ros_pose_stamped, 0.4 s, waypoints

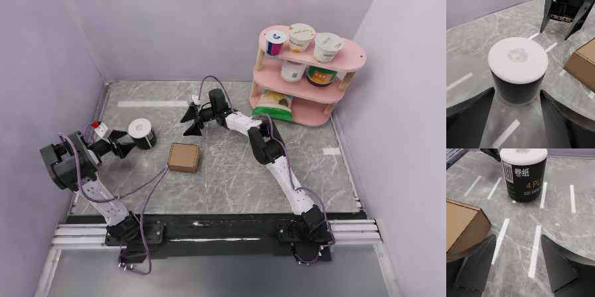R 446 154 65, -23 96 -13, 97 23 -3, 74. L 371 374 88, 69 -71 -10, -71 -70 3, 72. Camera -187 17 949, 51 -3 -86, -2 -100 3
right_pose: {position: {x: 0.4462, y: 0.1541, z: 0.0650}, orientation: {x: -0.474, y: -0.582, z: -0.399, w: 0.527}}
right_gripper: {position: 0.0736}
left_pose: {position: {x: 0.3714, y: 0.3743, z: 0.0882}, orientation: {x: 0.688, y: -0.279, z: 0.614, w: 0.269}}
left_gripper: {position: 0.0717}

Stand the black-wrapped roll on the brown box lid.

right_pose: {position: {x: 0.4469, y: 0.1548, z: 0.0690}, orientation: {x: -0.472, y: -0.583, z: -0.404, w: 0.524}}
right_gripper: {position: 0.0741}
left_pose: {position: {x: 0.3771, y: 0.3668, z: 0.0781}, orientation: {x: 0.696, y: -0.284, z: 0.604, w: 0.265}}
left_gripper: {position: 0.0730}
